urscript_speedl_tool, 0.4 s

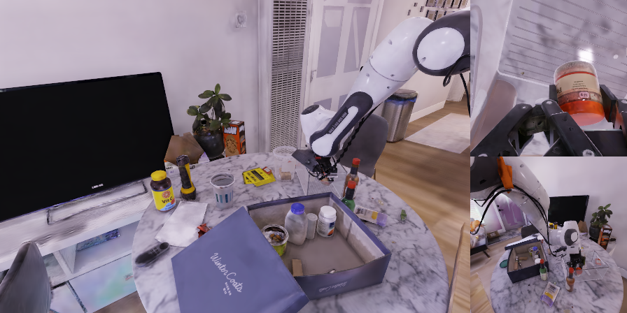R 376 550 844, 34 93 10, -30 1 95, 46. Camera 600, -2 45 89, 100 5 0

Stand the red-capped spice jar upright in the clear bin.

speedl(in_tool([0.000, 0.000, 0.000, 0.00, 0.00, 0.00]), a=5)
rq_move(240)
